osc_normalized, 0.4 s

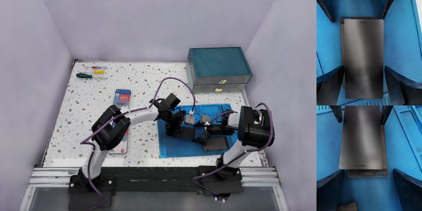R 220 -218 21, 22 90 -38, 97 -24 0, 85. L 232 -128 44, -21 -65 -73, -97 25 6, 68. Camera -158 30 957, 51 -6 -86, -8 -100 2

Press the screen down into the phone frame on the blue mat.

[0.000, 0.000, 0.000, 0.000, 0.000, 0.000, -0.99, -0.008, -0.060, -0.007, 0.004, -0.009, 0.002, -0.27]
